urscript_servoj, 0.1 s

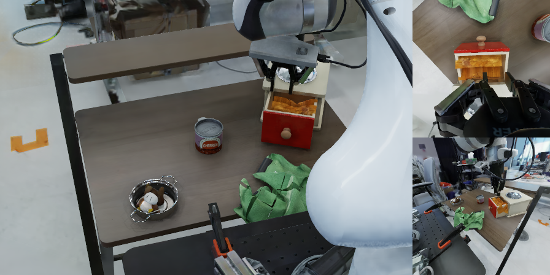R joints -5 35 -2 -111 -4 152 25, 640 -81 141, 9 -5 -99, 47 88 0, 38. Camera -364 319 898, 74 -17 -65, -22 -98 0
servoj([-0.0877, 0.6180, -0.0383, -1.9345, -0.0644, 2.6566, 0.4326])
rq_move(145)

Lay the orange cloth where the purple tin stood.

servoj([-0.1270, 0.6267, -0.0401, -1.9581, -0.0776, 2.7276, 0.3704])
rq_move(144)
